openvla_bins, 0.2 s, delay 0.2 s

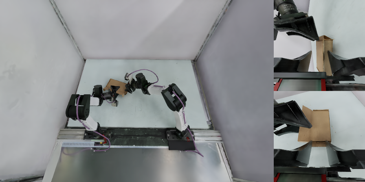R -84 -32 1058, -85 -6 53, 35 -81 47, 54. L -154 -2 1048, 87 -18 46, -14 80 58, 63. Camera 985, -1 -50 -87

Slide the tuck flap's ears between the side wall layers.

127 129 128 128 128 128 153 128 128 128 128 128 128 179
